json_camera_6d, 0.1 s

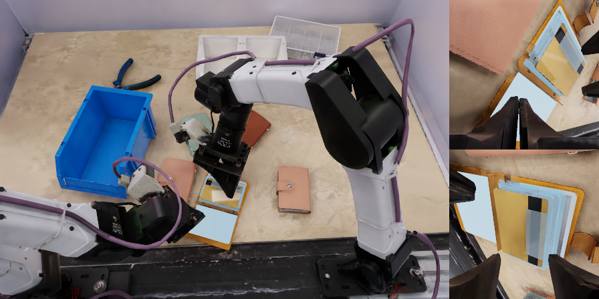R 13 76 732, -25 81 53, 25 -47 85, 50. L -61 142 715, 34 -18 92, 67 -64 -37, 0. Camera 702, 0 -53 -85
{"right": {"position": [0.013, 0.076, 0.732], "rotation": [-0.935, -0.342, 0.088, 0.252, -0.471, 0.845], "gripper": 0.050}, "left": {"position": [-0.061, 0.142, 0.715], "rotation": [-0.655, -0.749, 0.098, 0.674, -0.638, -0.373], "gripper": 0.000}}

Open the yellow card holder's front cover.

{"right": {"position": [0.010, 0.077, 0.717], "rotation": [-0.934, -0.343, 0.096, 0.245, -0.423, 0.872], "gripper": 0.050}, "left": {"position": [-0.062, 0.144, 0.715], "rotation": [-0.642, -0.760, 0.099, 0.690, -0.629, -0.357], "gripper": 0.000}}
